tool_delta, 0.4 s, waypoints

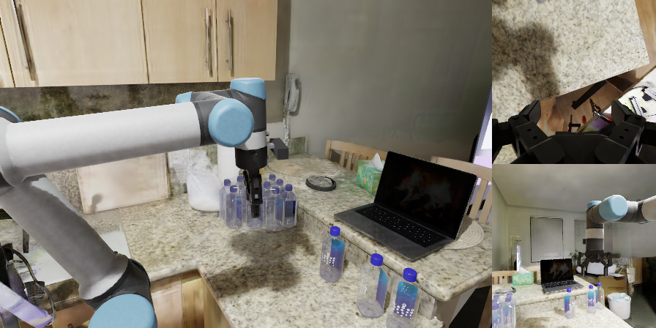R 17 337 692, 4 100 3, 12 2 -99, 85. Camera 882, 0 31 95, 100 0 0

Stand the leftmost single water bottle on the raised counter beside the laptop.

R628444544514521458500
